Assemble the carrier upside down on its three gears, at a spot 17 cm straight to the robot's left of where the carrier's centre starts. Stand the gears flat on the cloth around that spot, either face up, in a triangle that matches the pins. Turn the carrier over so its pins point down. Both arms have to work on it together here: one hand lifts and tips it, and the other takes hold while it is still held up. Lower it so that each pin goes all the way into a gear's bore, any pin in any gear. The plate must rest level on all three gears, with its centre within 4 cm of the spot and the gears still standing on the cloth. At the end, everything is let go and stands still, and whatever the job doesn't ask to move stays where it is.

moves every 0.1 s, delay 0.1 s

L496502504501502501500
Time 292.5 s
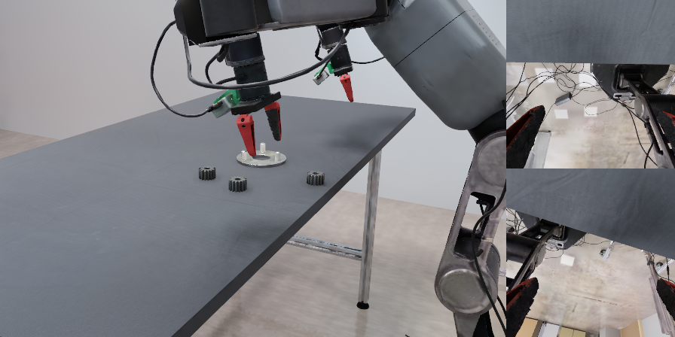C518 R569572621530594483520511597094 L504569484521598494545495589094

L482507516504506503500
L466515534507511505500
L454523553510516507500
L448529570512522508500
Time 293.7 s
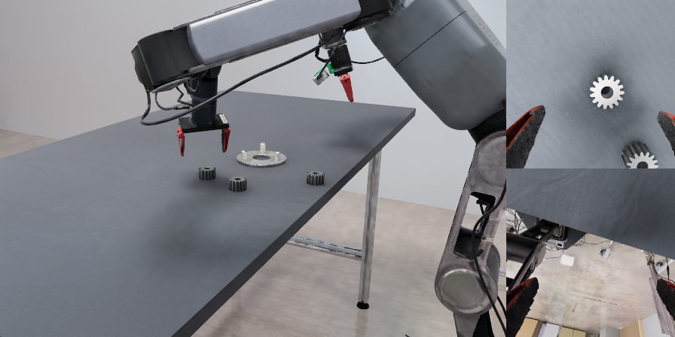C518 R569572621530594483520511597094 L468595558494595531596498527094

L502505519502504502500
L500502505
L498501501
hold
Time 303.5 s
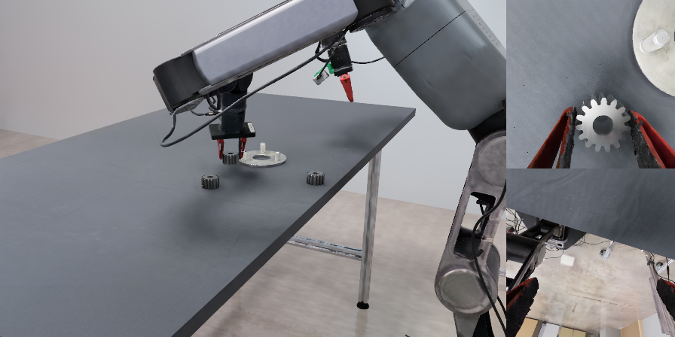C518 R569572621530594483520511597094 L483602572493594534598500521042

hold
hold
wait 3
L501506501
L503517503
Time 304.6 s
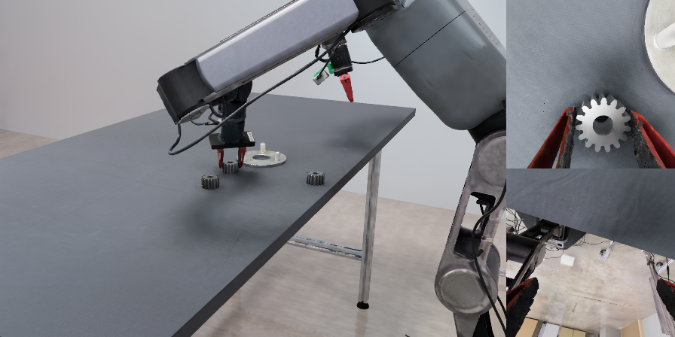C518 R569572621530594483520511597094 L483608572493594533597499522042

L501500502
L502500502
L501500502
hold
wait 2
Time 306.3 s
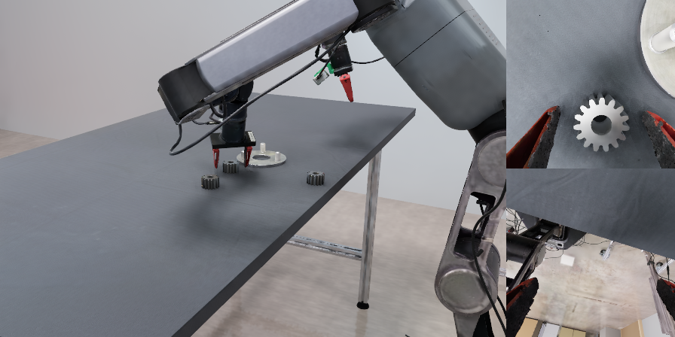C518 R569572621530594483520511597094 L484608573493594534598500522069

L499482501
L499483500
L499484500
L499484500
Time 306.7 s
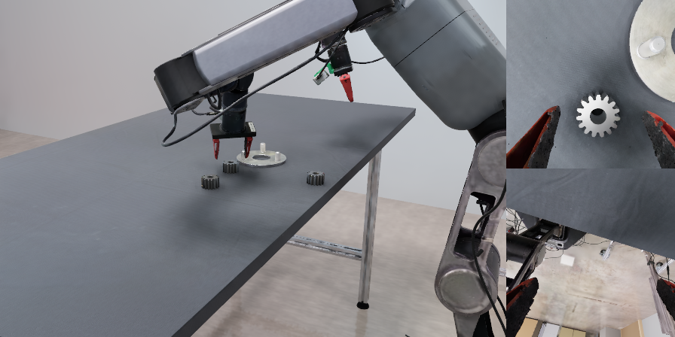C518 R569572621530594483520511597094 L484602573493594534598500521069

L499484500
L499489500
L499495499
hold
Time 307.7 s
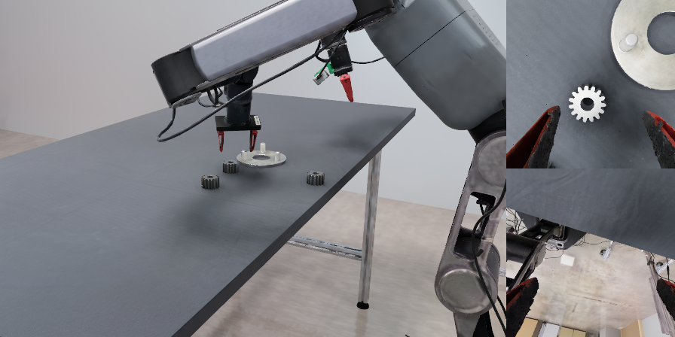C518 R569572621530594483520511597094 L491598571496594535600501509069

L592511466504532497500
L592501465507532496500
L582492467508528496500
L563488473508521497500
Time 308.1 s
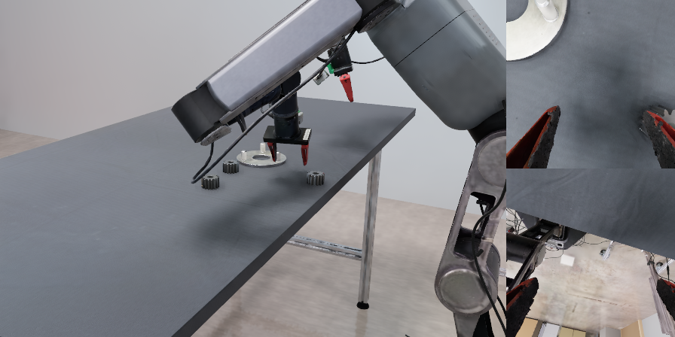C518 R569572621530594483520511597094 L524601558515591538594499465069

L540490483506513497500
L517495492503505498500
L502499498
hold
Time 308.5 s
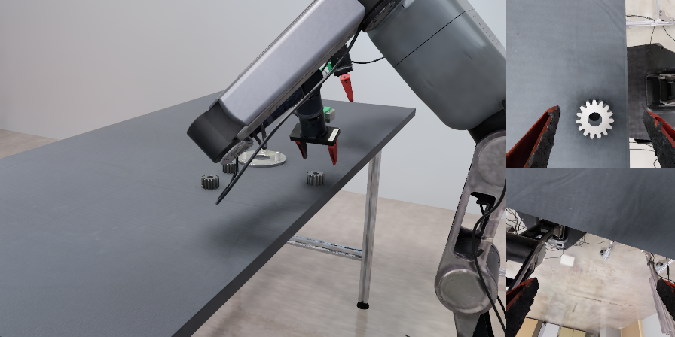C518 R569572621530594483520511597094 L538598552524588541587499451069

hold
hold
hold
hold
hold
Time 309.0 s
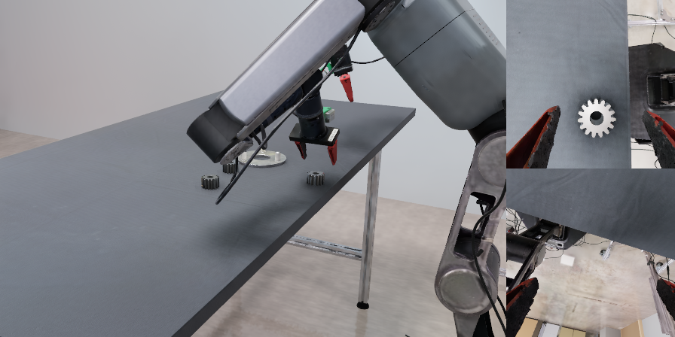C518 R569572621530594483520511597094 L538598552523588541587500451069

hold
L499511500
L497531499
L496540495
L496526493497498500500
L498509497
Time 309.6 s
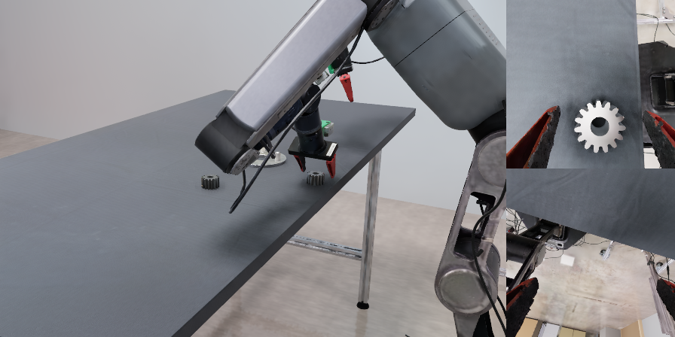C518 R569572621530594483520511597094 L537607551524588542587500450069

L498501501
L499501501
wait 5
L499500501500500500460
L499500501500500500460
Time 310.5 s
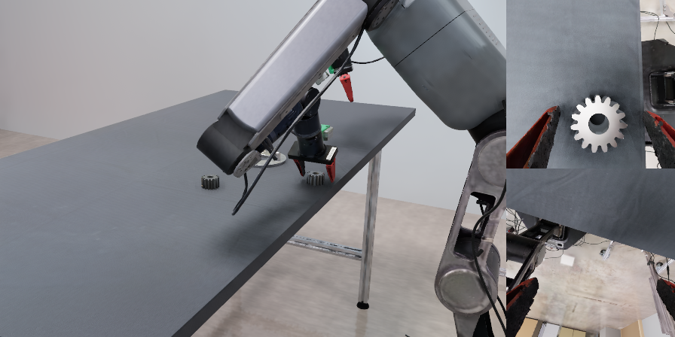C518 R569572621530594483520511597094 L537608551524588541587500451062

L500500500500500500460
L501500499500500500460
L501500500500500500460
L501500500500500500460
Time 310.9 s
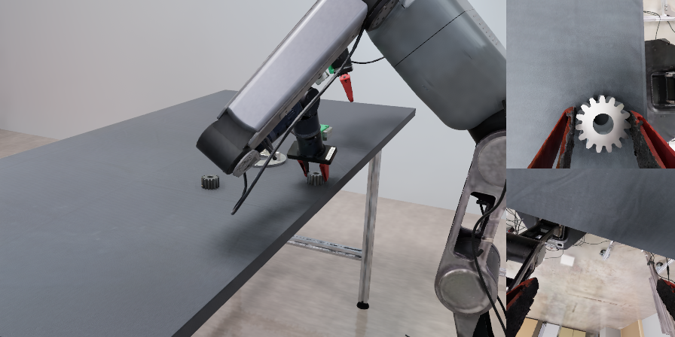C518 R569572621530594483520511597094 L536608551523588541587500451042

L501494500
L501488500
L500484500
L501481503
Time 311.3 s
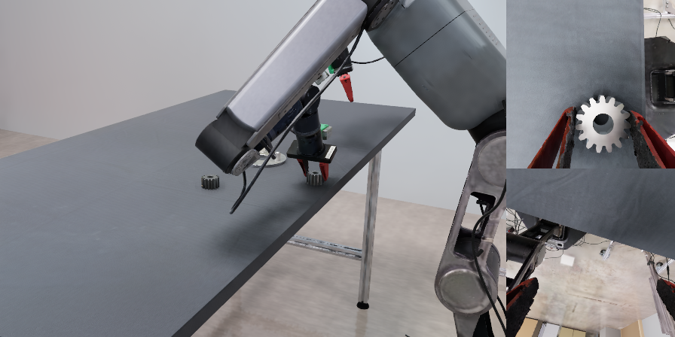C518 R569572621530594483520511597094 L536607550522589540588500452042

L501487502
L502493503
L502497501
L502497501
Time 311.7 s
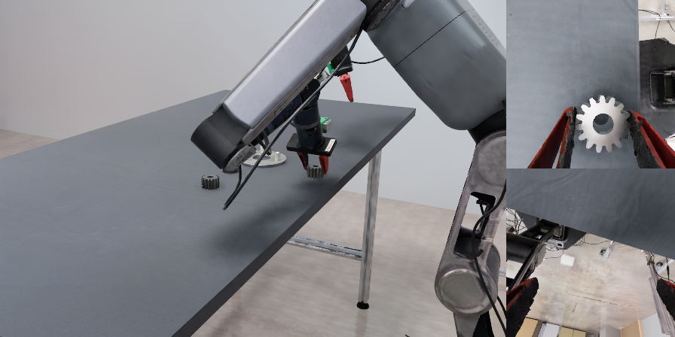C518 R569572621530594483520511597094 L536603551522589540587500451042

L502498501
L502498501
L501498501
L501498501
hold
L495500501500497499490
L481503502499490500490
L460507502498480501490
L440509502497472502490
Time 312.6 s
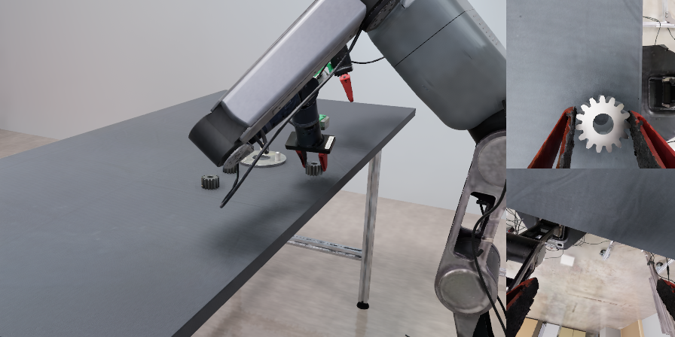C518 R569572621530594483520511597094 L533603552521588543591498459042

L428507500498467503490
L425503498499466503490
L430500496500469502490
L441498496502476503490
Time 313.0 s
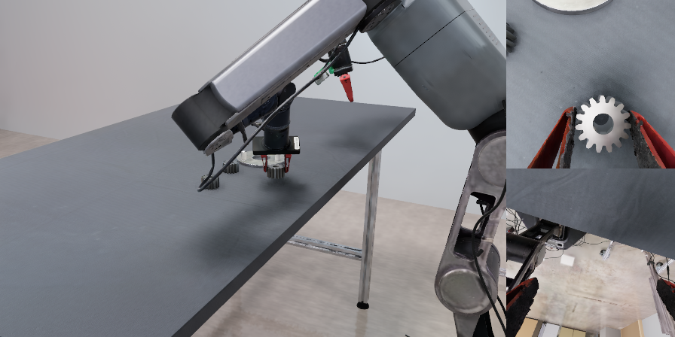C518 R569572621530594483520511597094 L509604553501589545600498503042

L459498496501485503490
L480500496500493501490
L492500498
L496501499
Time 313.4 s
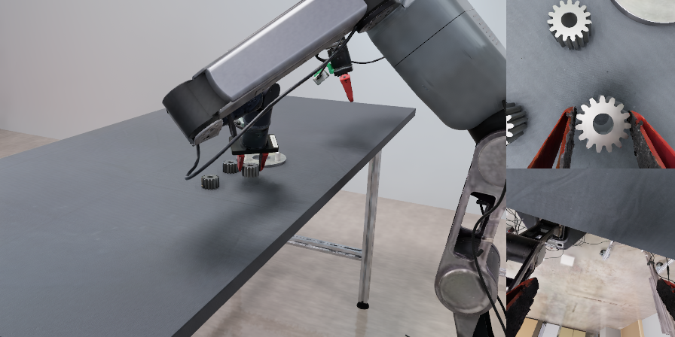C518 R569572621530594483520511597094 L496604552491588546598499521042

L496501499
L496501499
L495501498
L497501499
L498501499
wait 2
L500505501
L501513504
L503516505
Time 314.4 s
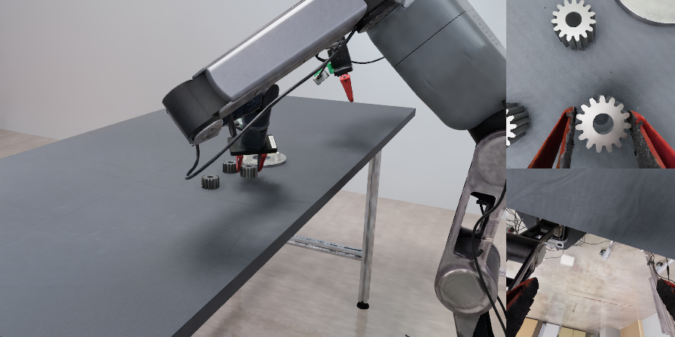C518 R569572621530594483520511597094 L495605552490588546598500522042

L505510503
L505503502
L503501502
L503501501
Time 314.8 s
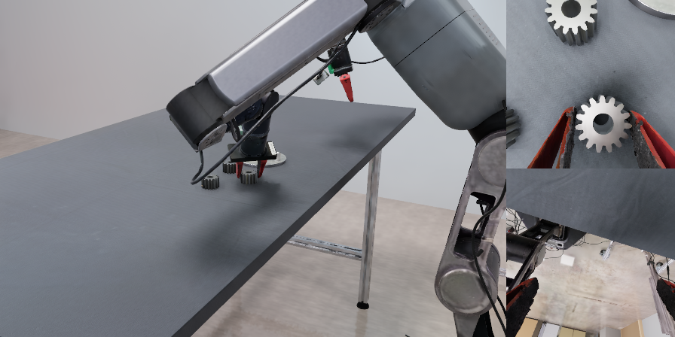C518 R569572621530594483520511597094 L495608553490588546597500523042

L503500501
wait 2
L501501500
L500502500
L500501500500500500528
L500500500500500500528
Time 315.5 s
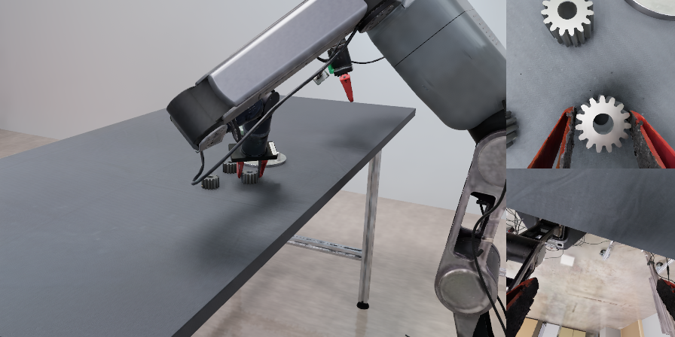C518 R569572621530594483520511597094 L496608553490588546598500522043

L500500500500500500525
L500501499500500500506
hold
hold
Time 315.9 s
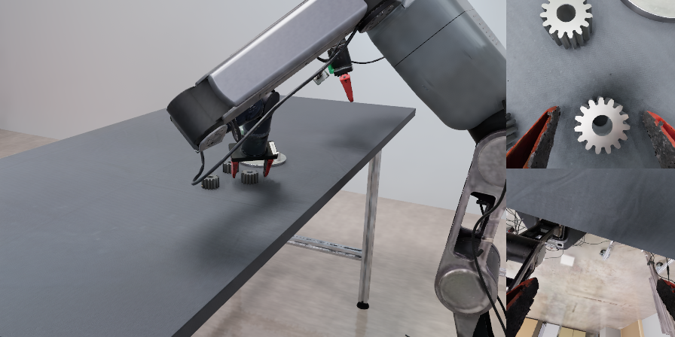C518 R569572621530594483520511597094 L496608553490588546598500521069

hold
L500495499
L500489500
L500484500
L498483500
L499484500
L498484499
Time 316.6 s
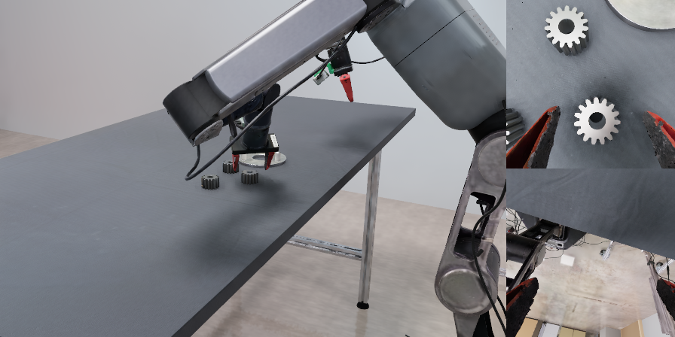C518 R569572621530594483520511597094 L496603554491588547598499521069

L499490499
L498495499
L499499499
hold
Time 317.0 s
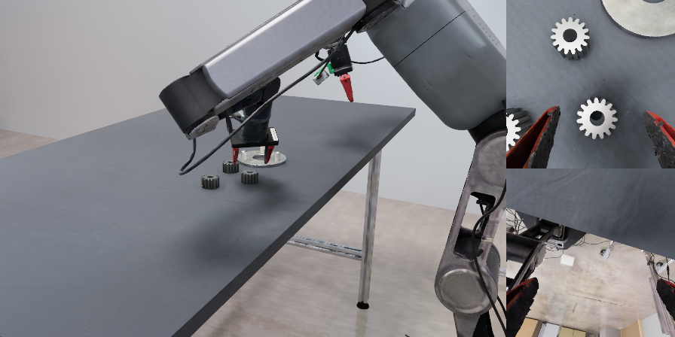C518 R569572621530594483520511597094 L496600554490588547598500521069

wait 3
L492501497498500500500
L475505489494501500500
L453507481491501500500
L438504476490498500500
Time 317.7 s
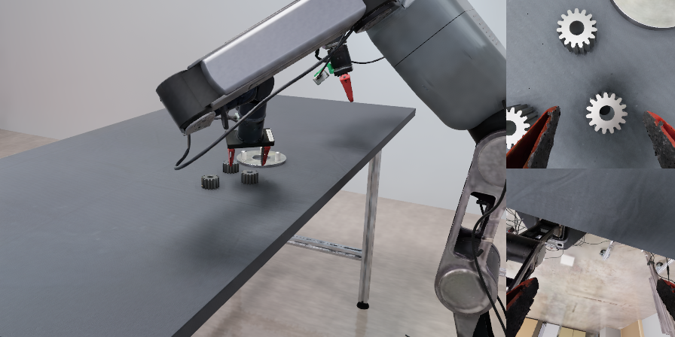C518 R569572621530594483520511597094 L492601551493590542598499518069

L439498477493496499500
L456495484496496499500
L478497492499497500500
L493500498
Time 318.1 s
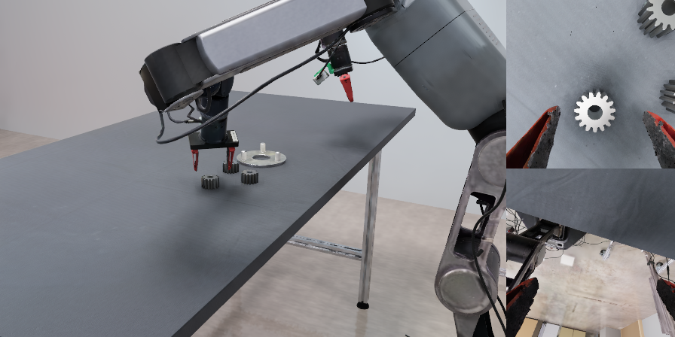C518 R569572621530594483520511597094 L473600544493594534598500521069

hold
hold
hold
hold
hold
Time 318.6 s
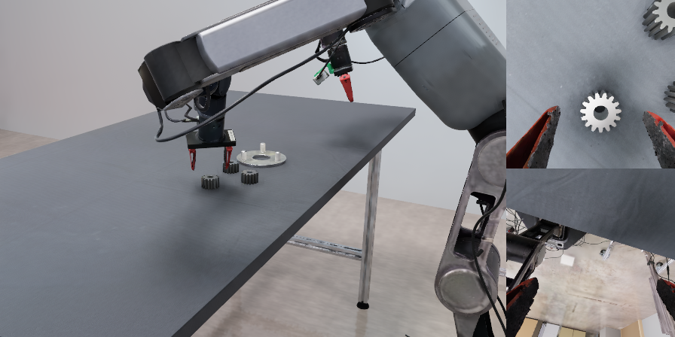C518 R569572621530594483520511597094 L472600544493594534598500522069

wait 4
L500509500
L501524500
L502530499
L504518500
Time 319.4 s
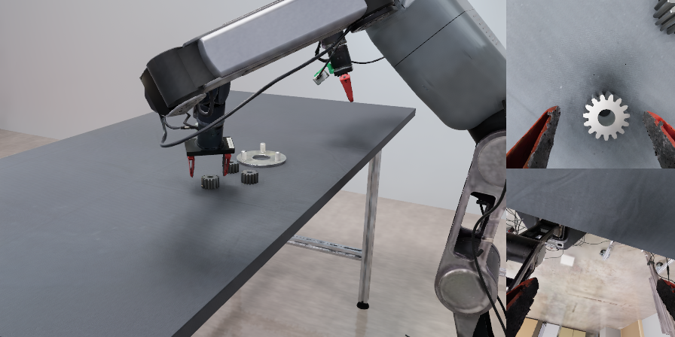C518 R569572621530594483520511597094 L472606543492594534598500522069

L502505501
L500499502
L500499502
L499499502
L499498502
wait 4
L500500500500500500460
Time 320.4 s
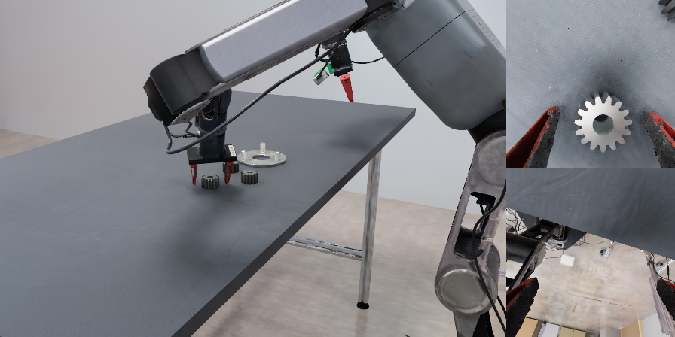C518 R569572621530594483520511597094 L473609543493594534598500522069

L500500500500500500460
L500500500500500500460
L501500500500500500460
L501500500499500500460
